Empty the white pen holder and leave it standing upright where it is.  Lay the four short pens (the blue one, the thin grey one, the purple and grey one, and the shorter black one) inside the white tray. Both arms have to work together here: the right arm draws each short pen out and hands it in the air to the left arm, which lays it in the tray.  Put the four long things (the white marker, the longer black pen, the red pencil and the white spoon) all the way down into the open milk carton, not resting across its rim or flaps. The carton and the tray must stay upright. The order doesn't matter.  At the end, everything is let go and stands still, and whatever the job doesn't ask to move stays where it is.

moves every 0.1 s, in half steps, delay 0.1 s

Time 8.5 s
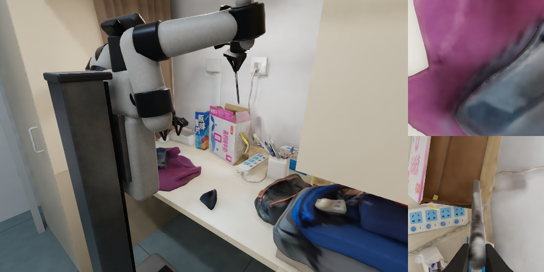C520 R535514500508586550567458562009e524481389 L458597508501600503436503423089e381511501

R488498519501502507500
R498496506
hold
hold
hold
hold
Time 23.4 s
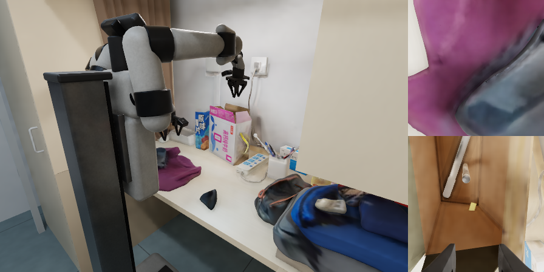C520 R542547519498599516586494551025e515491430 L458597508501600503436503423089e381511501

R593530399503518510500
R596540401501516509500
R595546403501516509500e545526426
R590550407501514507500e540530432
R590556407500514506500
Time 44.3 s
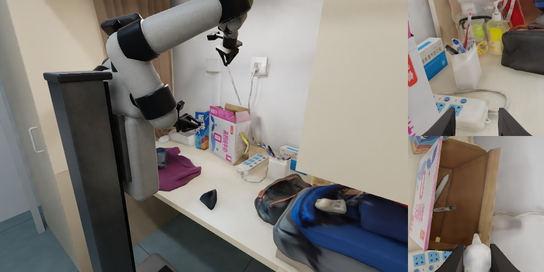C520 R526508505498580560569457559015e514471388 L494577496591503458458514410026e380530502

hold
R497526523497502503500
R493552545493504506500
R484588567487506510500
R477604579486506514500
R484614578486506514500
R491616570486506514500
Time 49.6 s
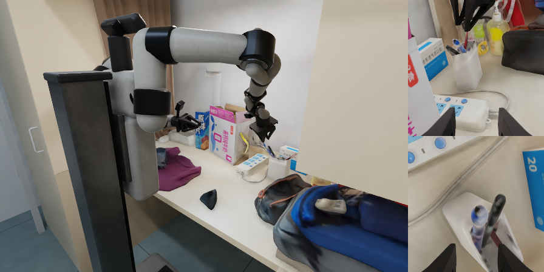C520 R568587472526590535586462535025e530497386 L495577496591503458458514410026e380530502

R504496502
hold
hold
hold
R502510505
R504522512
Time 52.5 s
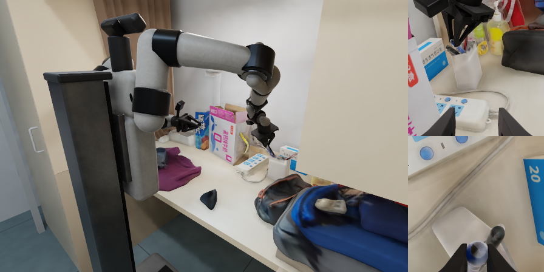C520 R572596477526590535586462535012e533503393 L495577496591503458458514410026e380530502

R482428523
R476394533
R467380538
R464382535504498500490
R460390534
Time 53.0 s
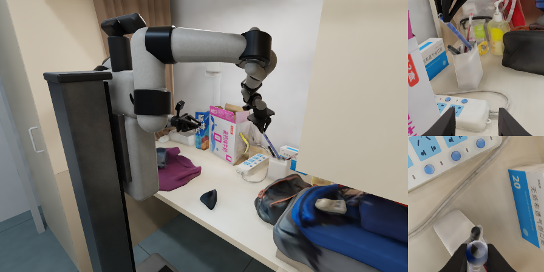C520 R566577482526591534586463534012e530496392 L495577496591503458458514410026e380530502

R447422524509484510490
R434448519514472519490
R431474505517466526490
R434488497518464529490
R431496496518460529490
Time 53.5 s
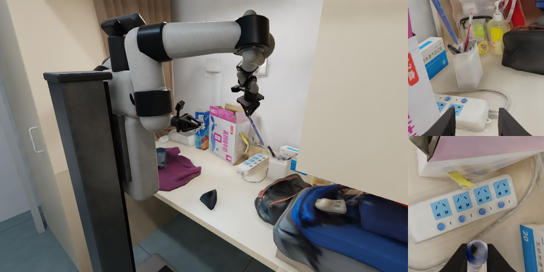C520 R549562488502588547582472550011e527489386 L495577496591503459458513410026e380530502

R429500495518460529490e509526461
R428500497518460531490e514530471
R426502496519460534490
R426504496520462532490
R427500499520462532490
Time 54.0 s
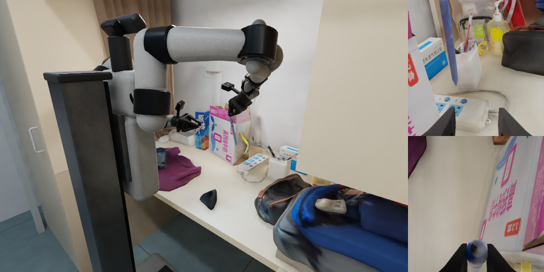C520 R528562488457573553564483575011e530496380 L495577496591503458458513410026e380530502

R429498499517460533490
R428498501517460533490
R428500503518464531490
R436500504515468528490
R460500503510480519490
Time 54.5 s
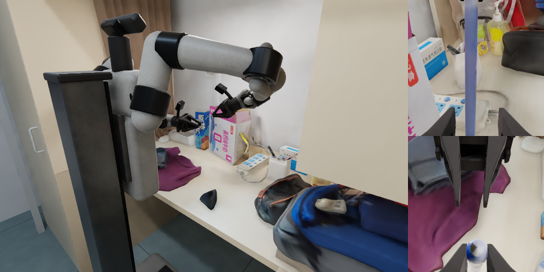C520 R509562488423549541538484591011e534506384 L495577496591503458458513410026e380530502

R474496505508488512490
R490494504504496506490
R500494504
R501494503
R503494503
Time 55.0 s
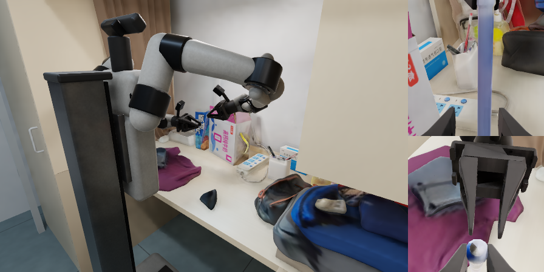C520 R504563488416541536531483593011e535511387 L495577496591503458458513410026e380530502

R503494503
R503494503
R501496503
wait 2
L513502490
L525504482
L541500473503502497500
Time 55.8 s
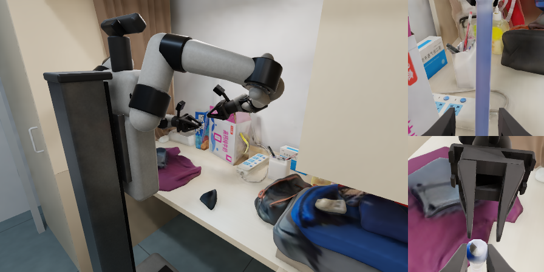C520 R504562488416541536532483593011e536511387 L496577496591504459458513410026e380530502

L547502469
L539502477
L531502487
L520502493
L514502497
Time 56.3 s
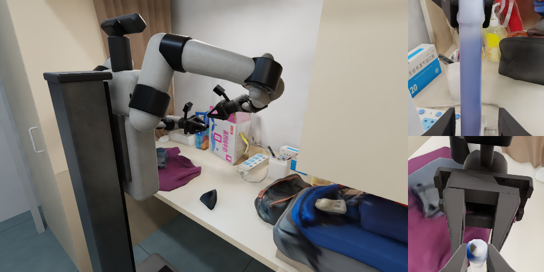C520 R504562488416541536532483593011e536511387 L504577490590503457457513411026e385535504

L506502502502498501474
L503504503502498501473
L500504504502498501487
L499504502502500501492
L499504502502500501492
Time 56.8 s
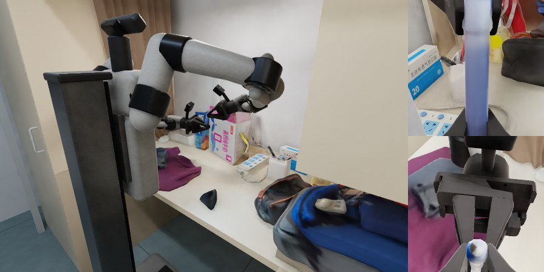C520 R504562488416541536532483593011e536511387 L506577489591503458458514410008e386536504

L499506502502500501492
L499504502
hold
hold
hold
R502500501500500500516
R500500500500500500516
R500498500500500500513
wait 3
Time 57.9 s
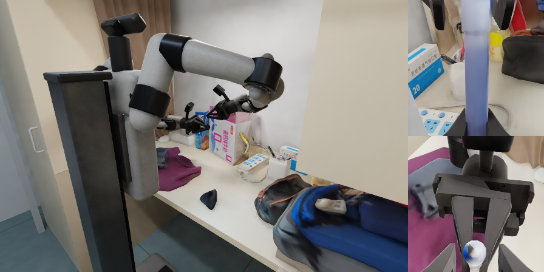C520 R504562488416541536532483593025e535511387 L506577490591504458458514411008e386536504

hold
R505496493 L495502502
R513492490 L489508506
R529484482497502497500 L473518519501498503492
R545476475497506492500 L457526532501496507492
R564486476489522480500 L437524559507488525492
R571502479479534472500 L425514578515484538492
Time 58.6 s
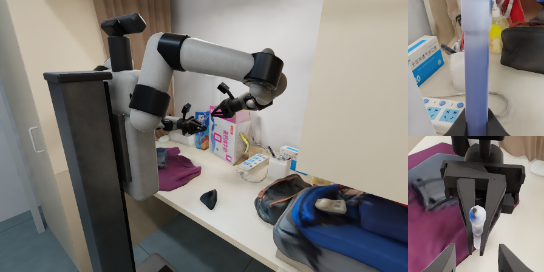C520 R509560486418542538534484593025e535509384 L502580492590506458457515411008e384535503

R572508482477540467500 L417500587521482545492
R572510482476542464500 L418492590520480547492
R574508482476542464500 L415494588519480549492
R574506482477540465500 L415496587519482549492
R574510482477540465500 L418494585520482547492
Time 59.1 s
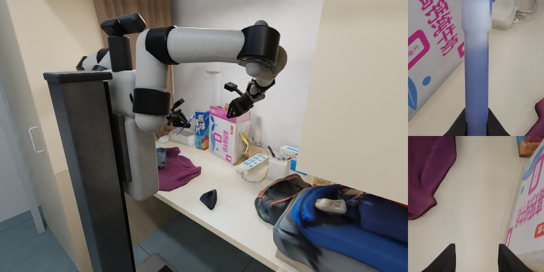C520 R530562481453573550565490575025e529495375 L479584516583551478467513406008e373509497

R573512480477542465500 L419492584520480547492
R577522481482542465500 L419492584520482547492
R580530485486540466500 L420490586521484545492
R587548483490542466500 L434492590521484543492
R594562482493544465500 L438500594519482542492
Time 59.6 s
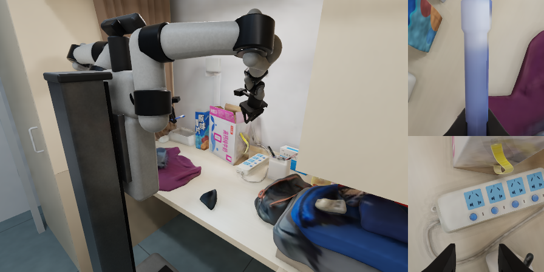C520 R549566476492588547584481550025e526490375 L460584534559581498476515404008e369499491

R594574482495542470500 L465506596515486536492
R587584483497540475500e533558537 L487510592513490531492
R556574499498524484500e530558534 L514516594512492524492
R529566514498508495500 L532524593510494519492
R513544516 L555530598507496514492
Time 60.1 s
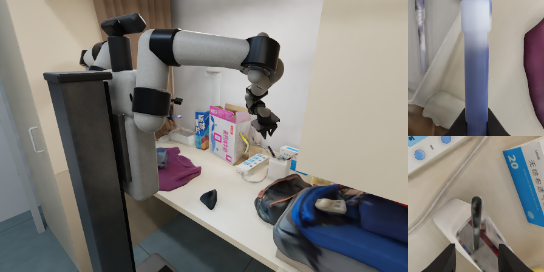C520 R570585473529587539589460521025e532501383 L451586562527595518483523404008e379504499

R514520514 L566542594502498512492
R507506509 L566540581501498509492
R506498507 L563532569501498507492
R503500503 L548522546
R503500503 L533514524
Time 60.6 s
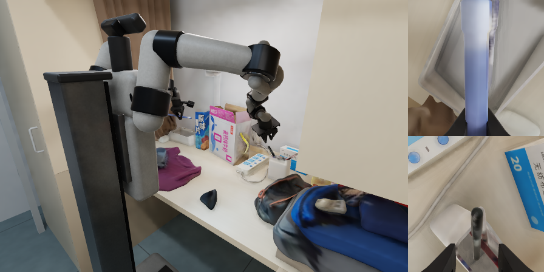C520 R572589475530587539589460521025e533504387 L463594585516596522484525404008e401518509

R503500503 L516508509
R503500503 L502502505
hold
L498500504
L498500504
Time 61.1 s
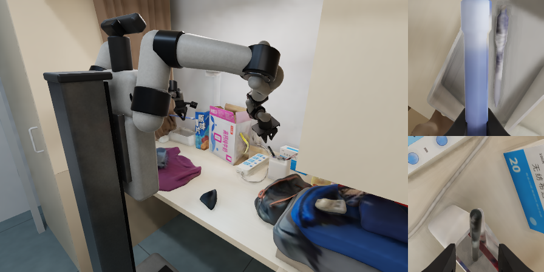C520 R572589475531587539589459521025e534504387 L467595587517596522484524404008e406520510

hold
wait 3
R502510505 L502524501501500513506
R506522511499502502500 L502548501503502525500
R507534516 L516574492501504530500
R508540518 L523586486498504532500
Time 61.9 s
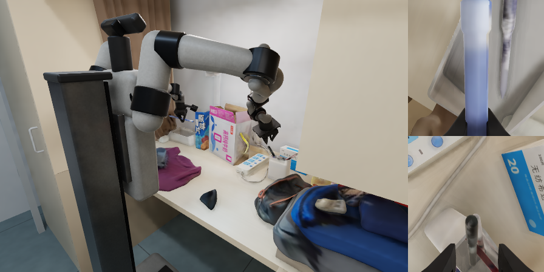C520 R574591476531587539589459520025e534506389 L465600589505597524481525405008e412523510

R506536517 L523584486495502517500
R504530512 L528574485494502500500
R501518509 L522558494496502488500
R502512505 L512554498499500482500
R501504503 L508548497497500480500
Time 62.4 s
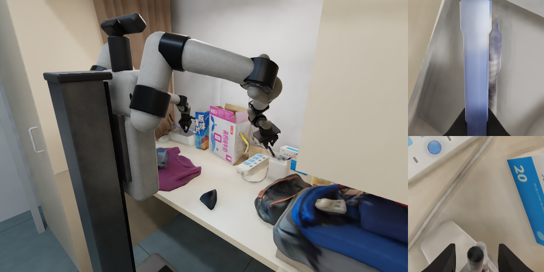C520 R576598480531587538589459520025e535511393 L470618588501598522478521405008e426533508

L506546491494500478500
R497500501501500503495 L504534491494500483500
R497500501501500503495 L500528489496500490500
R498500499499500502491 L500518489496500494514
R499502497499500502491 L502512490497500497512
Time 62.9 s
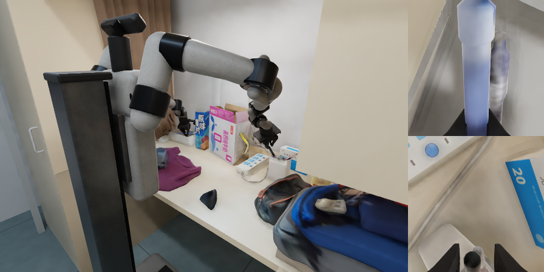C520 R576598480531587539589459520019e535512393 L470624589514597520481522404010e424537508

R498502499499500502492 L506502496501500498507
R498502499499500502494 L508496501
R498500499499500502495 L509496499
R498500499500500500495 L504498500
R500500500500500500495 L505498498
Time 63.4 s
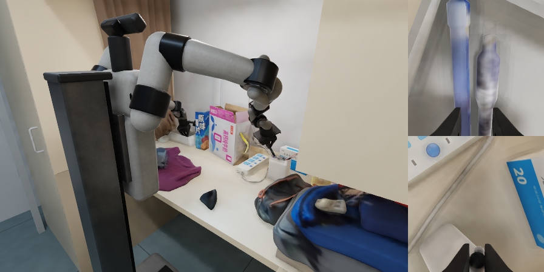C520 R576598480531587539589459520009e535512393 L470626587515597519481521404019e423538508

R500500500500500500495
R500500500500500500506
L497500503
hold
hold
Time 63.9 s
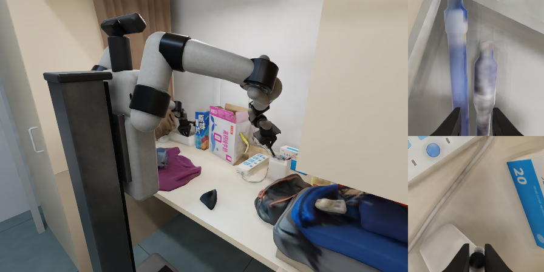C520 R576598480531587539589459520009e535512393 L471626587515597519481522404019e422538508

R498492504500500500490 L493468497
R496486509 L484438496500498500500
R485460522 L470396499505496498500
R474432537 L461374501508494497500
R466400553 L448388473504498495500
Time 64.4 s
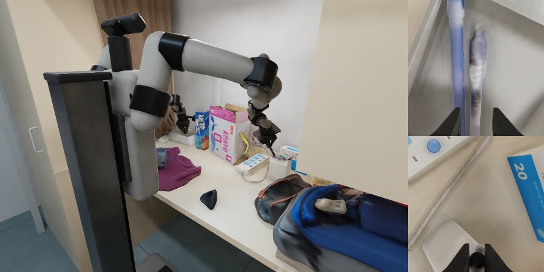C520 R575596480531588537590460519009e535510394 L469613584516597519482521404019e411530509

R457390558 L441410448501500492500
R454394555 L435432422496502488506
R453398552502496501492 L426442412494502487506
R444418538507484509492 L435446411495504485506
R437436526511476515492 L449444413495506481500
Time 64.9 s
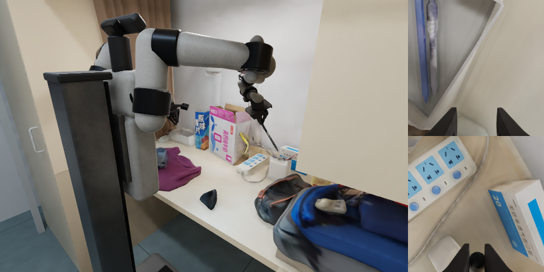C520 R565571493529587539590461521009e533501397 L456594565527595515482520404025e385510503

R436462502515466521492 L474448414493508475500
R438478488517460526492 L489458416492508473500
R437486479517458528492 L512466416489510468500
R438490477517458528492 L530470415485514462500
R433494479517458528492 L550476419483516456500
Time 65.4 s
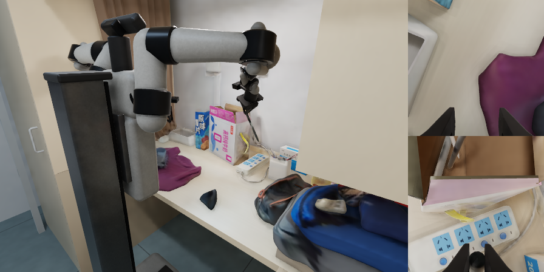C520 R547561495492582557585476547009e531496386 L454583541551586504478517404027e370498491

R433496479517458528492 L561486419482516454500
R430498482518456529492 L571494415480518453500
R430496487520458530492 L576494414478518452500
R429502489520458530492 L579490416479518451500
R427504488520458532492 L578492415479520451500
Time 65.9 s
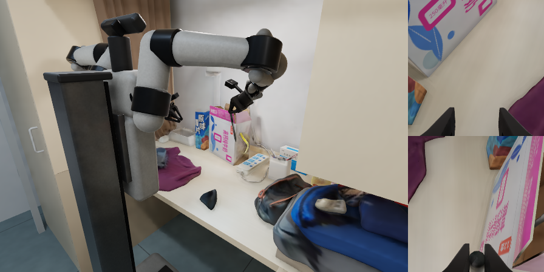C520 R528559491449564557565485575009e532501379 L472578521581556482470514406027e369502492

R429504489519460534492 L575494416479520451500
R423502493519460534492 L575494420478518452500
R429500495518462529492 L569494426482516458500
R437500496517466526492e514564523 L562490437485514462500
R458500498511478520492e509550515 L543494459492510473500
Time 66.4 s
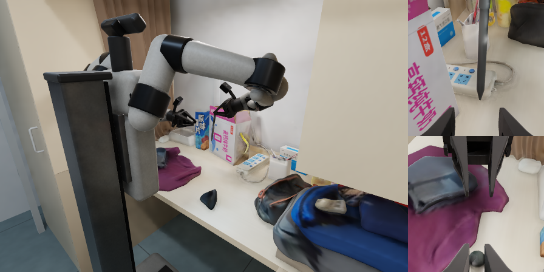C520 R510559488417538541538484591009e536512383 L490575501591515462460512409027e376519500

R471502497506486513492 L528500474494506483500
R486500498503494508492 L512498492499504491500
R495498502
hold
hold
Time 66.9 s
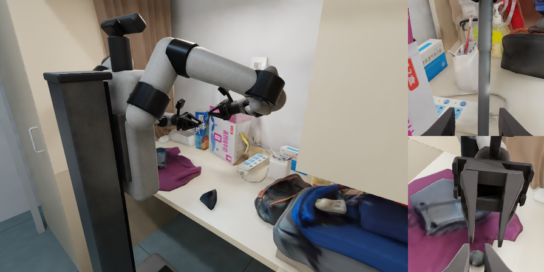C520 R505560487411530535531483594009e537518385 L495575496591504458458512410027e380528502

R498496504
R499496502
hold
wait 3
L513502490
L525506480
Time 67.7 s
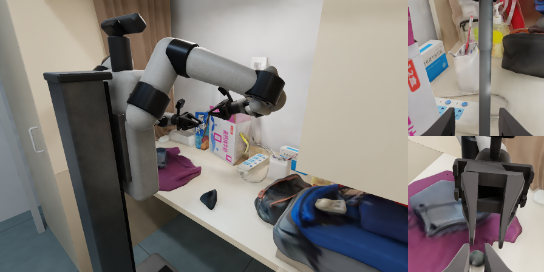C520 R505559487411529535531483593009e537518385 L495575496591503458458514410027e380529502

L539506473
L545508469
L539504473
L532502479
L522502487
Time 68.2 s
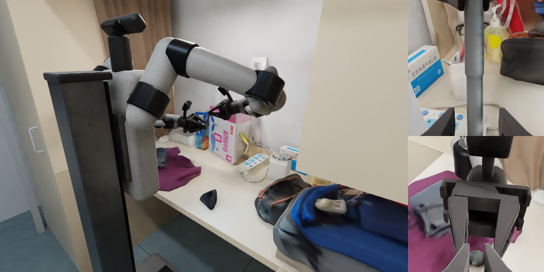C520 R505559487411529535531483593009e537518385 L504576490590503457457514411027e385533504

L515500491
L507502499500498500473
L502502501500498500473
L500502500499498502487
L499504497499498502493
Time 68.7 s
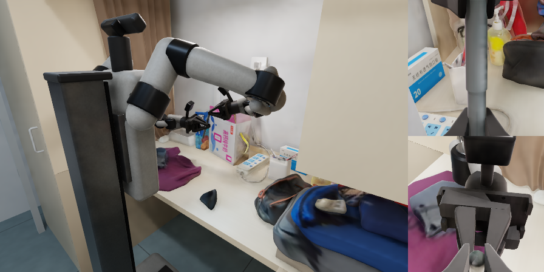C520 R505559487411529535531483593009e537519385 L507575489591502458458514410008e386535504

L501502498499500502493
L500502500499500502493
hold
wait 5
R500500500500500500516
R500500500498500499516
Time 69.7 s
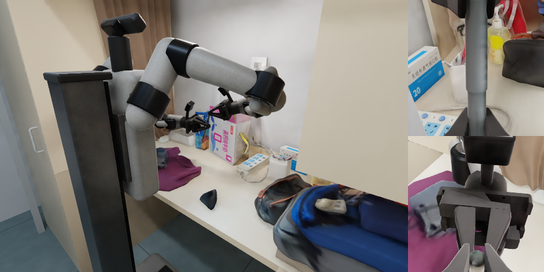C520 R505560487411529535531483593009e537519385 L507576489591503458458514410008e386535504

R500500500498500499513
hold
hold
hold
hold
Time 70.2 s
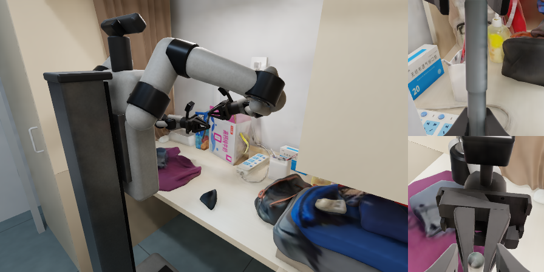C520 R505560487411529535532484593023e537519385 L507576489591504458458514410008e386535504

R506498496 L495504502
R512492492 L490508504
R528486483500500496500 L473518519503498503493
R545480475497502492500 L459528531504498506493
R567494478485512479500 L438528557510490523493
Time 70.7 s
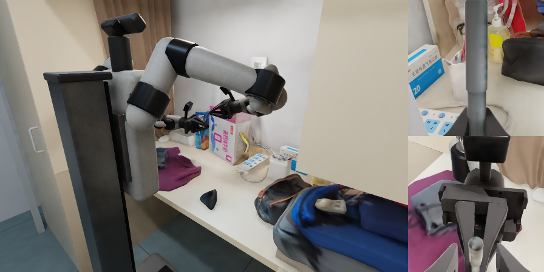C520 R508558486412530536532484593023e537516384 L504577491591504458458514410008e384533503

R581512481474520468500 L424520575515484538493
R589520482471524460500 L418502590520482547493
R592524486470526458500 L420492595522482546493
R592526486470526458500 L418496590522482548493
R590522485472526458500 L415500587519482549493
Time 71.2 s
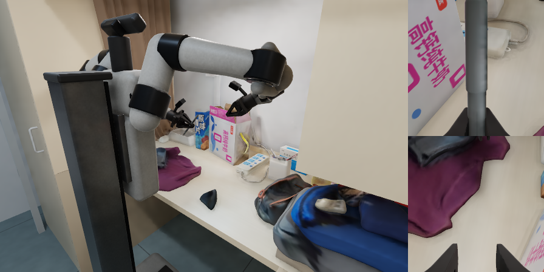C520 R529561482432562540546494588023e534505380 L485582510587541474466513407008e374513498

R590524485472526458500 L417496587520482547493
R592526486470526458500 L419494588520482547493
R596534487472528458500 L420494586520482547493
R590540491475528460500 L423490590522484548493
R596556487475530460500 L431492591521486545493
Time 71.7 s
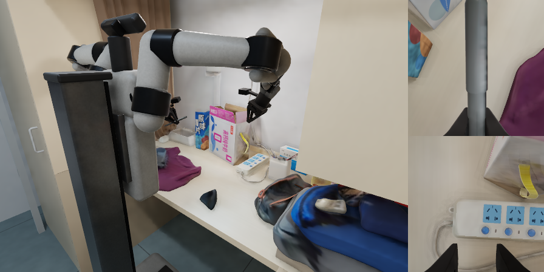C520 R553568478470590532566495575023e532499382 L462584531563578496477514404008e370500492

R600566489478530459500 L436494593519484542493
R590570491481526462500 L456504597517486537493
R578572495483524467500 L478506597515488532493
R545568501490514483500 L508514598513492527493
R516568504493502495500e512546524 L527520599511494522493
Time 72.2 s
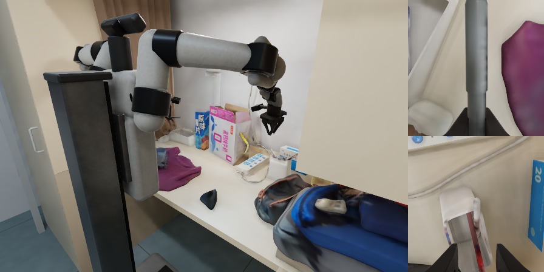C520 R576582476508598520580482558023e534503391 L450585555531594515483521404008e375501496

R505548504e508536512 L552526601507496516493
R501532503 L562536598504496512493
R503516499 L561534583503496510493
R504506502 L558530571501498507493
R504502502 L541520549502498505493
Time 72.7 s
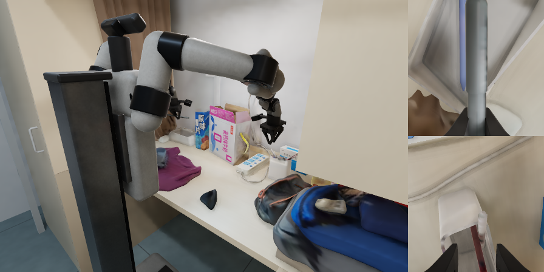C520 R577592476508598517580483558023e535509394 L460591580518596522484525404008e394514508

R504502502 L529512529
R504500502 L514506512
R506500502 L503500510
L498498504
L496498505
